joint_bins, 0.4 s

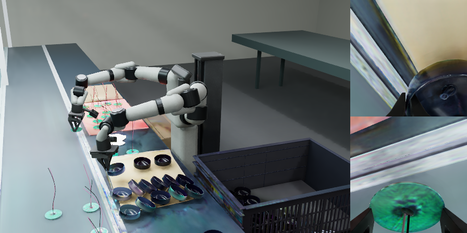R joints -82 49 -66 -74 -20 -54 -71, 539 -237 53, 14 -5 -99, 32 95 0, 55. L joints -98 58 -89 -79 11 -19 -81, 477 296 66, -7 2 -100, -87 48 7, 4. Torso joints 400. Base. Camera 714 1761 822, -32 -88 -34, -94 34 0

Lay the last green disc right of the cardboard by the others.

102 150 96 68 156 188 120 125 106 138 112 83 133 157 149 0 128 128 128 128
